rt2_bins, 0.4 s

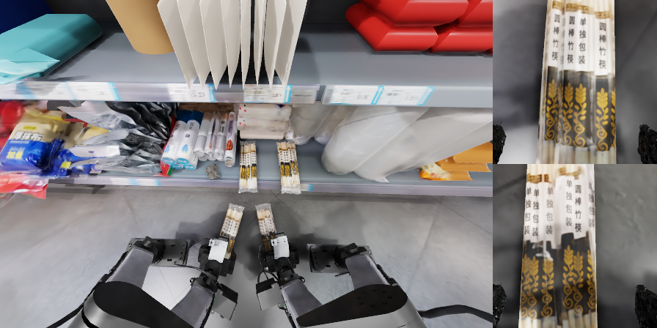R 29 -115 62, 57 6 -82, 17 -98 4, 93. L 14 111 65, 57 -10 -82, -21 -98 -3, 93. Camera 36 5 740, 50 2 -87, 3 -100 0

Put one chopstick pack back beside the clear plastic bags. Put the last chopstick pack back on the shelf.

0 129 129 113 128 128 129 0 129 128 113 128 129 128 1
